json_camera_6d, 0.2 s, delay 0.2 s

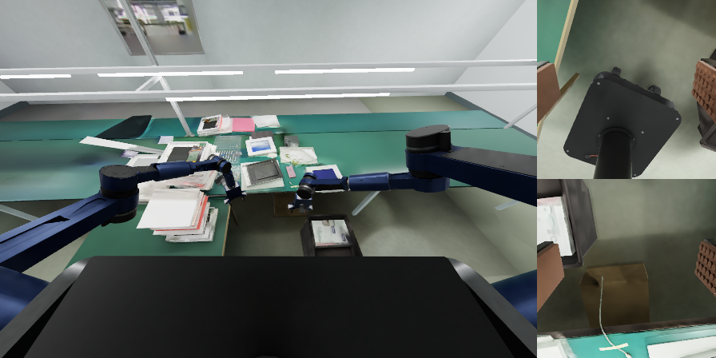R 183 202 919, 0 62 78, -100 -4 2, 75. L -197 151 952, 1 63 78, 89 -36 28, 75. Base. Camera 1092, -1 -63 -78
{"right": {"position": [0.183, 0.202, 0.919], "rotation": [-0.044, 0.781, -0.623, -0.999, -0.036, 0.025], "gripper": 0.075}, "left": {"position": [-0.197, 0.151, 0.952], "rotation": [-0.460, -0.691, 0.558, 0.888, -0.363, 0.282], "gripper": 0.075}, "base": [0.000, 0.000, 0.000]}

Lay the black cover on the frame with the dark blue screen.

{"right": {"position": [0.183, 0.202, 0.918], "rotation": [-0.044, 0.780, -0.624, -0.999, -0.037, 0.024], "gripper": 0.075}, "left": {"position": [-0.197, 0.151, 0.952], "rotation": [-0.459, -0.692, 0.557, 0.888, -0.363, 0.281], "gripper": 0.075}, "base": [0.019, -0.002, 0.012]}
